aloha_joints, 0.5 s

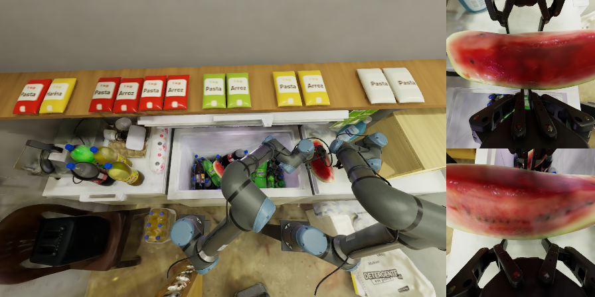R joints -111 -111 -109 -59 103 -124, 455 -557 555, -5 26 -96, 98 19 0, 80. L joints -134 -134 -78 -38 75 35, 435 -403 562, 5 -41 -91, -99 -13 0, 9. Camera 64 91 1627, 38 4 -92, 6 -100 -2
[-2.347, -2.345, -1.360, -0.669, 1.311, 0.609, 0.11, -1.936, -1.931, -1.899, -1.033, 1.797, -2.158, 0.91]

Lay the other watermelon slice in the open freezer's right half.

[-2.279, -2.230, -1.540, -0.620, 1.277, 0.714, 0.11, -1.831, -1.838, -2.016, -0.971, 1.827, -2.017, 0.91]
